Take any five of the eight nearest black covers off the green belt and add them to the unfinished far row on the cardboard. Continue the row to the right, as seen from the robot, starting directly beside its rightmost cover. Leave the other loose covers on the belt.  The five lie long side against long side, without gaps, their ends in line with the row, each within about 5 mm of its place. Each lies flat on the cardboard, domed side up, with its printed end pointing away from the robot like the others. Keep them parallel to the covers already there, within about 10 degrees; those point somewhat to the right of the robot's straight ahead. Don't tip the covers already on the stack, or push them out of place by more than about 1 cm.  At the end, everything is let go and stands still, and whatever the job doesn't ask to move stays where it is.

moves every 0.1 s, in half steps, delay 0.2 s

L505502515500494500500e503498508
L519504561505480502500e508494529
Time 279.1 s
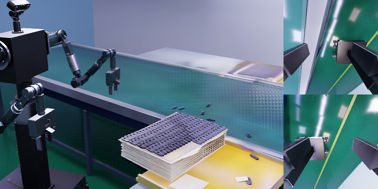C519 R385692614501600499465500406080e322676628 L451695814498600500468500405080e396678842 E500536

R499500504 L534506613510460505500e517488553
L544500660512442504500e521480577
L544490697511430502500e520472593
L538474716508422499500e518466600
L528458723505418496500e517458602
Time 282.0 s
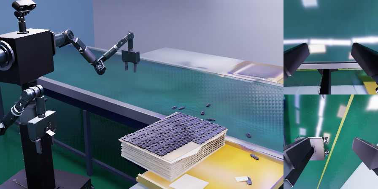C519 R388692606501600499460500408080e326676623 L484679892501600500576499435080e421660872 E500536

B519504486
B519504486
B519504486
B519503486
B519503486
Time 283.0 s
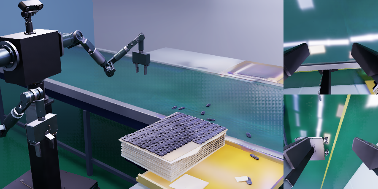C519 R390692597501600499454500411080e329676619 L504679876501600500571499430080e441660860 E500536

B518502487
B519502487
B519502486
B519501486
B519501486
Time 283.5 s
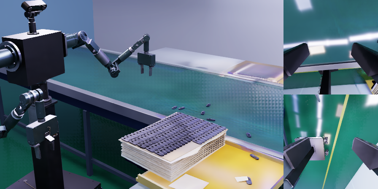C519 R391692594501600499451500413080e331676617 L513679870501600500569499428080e449660855 E500536

B519501486
B519500486
B519500486
B519499486
B520499486
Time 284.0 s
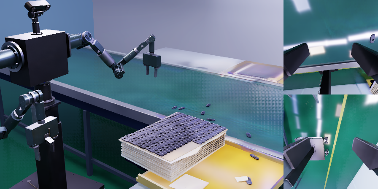C519 R392692590501600499448500414080e332676615 L524679861501600500566499425080e459660849 E500536

B520499486
B520499486
B520499486
B519499486
B519499486
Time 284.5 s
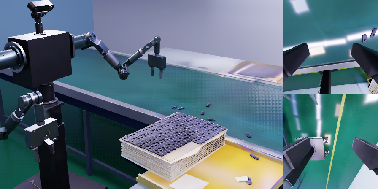C519 R392692586501600499446500416080e334676613 L533679853501600500564499423080e467660843 E500536

B519499486
B520498487
B520498487
B520498486
B520499486
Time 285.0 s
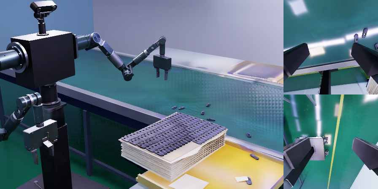C519 R393692581501600499443500418080e335676610 L542679843501600499561499421080e477660835 E500536

B520499486
B519499486
B519499486
B519499486
B520499486
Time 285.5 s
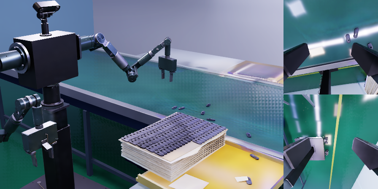C519 R393692577501600499440500420080e336676608 L550679834501600499559499419080e485660828 E500536

B520499486
B520499486
B520499487
B520499486
B520499486
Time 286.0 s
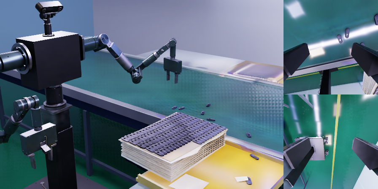C519 R393692572501600499437500422080e337676605 L559679824501600499556499417080e494660820 E500536

B520499486
B520499486
B520499486
B520499486
B520499486
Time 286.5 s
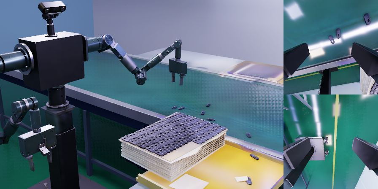C519 R393692568501600499435500424080e338676602 L567679815501600499554499416080e501660813 E500536

B520499486
B520499486
B519499487
B520499487
B520499487
